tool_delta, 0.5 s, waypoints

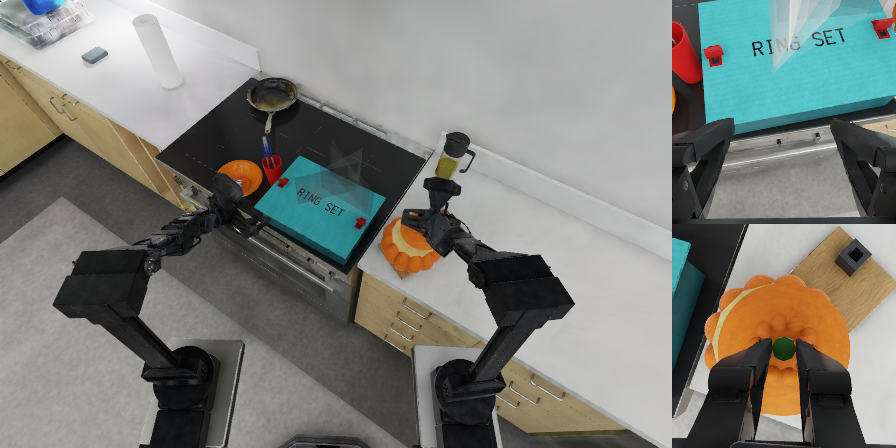R 261 878 525, 14 83 54, 97 1 -26, 18. L -208 831 536, 55 60 58, 73 0 -68, 78. Camera 1082, 1 86 51, 100 -1 0

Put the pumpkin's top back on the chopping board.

R493488520501500498482 L500500500500500500501
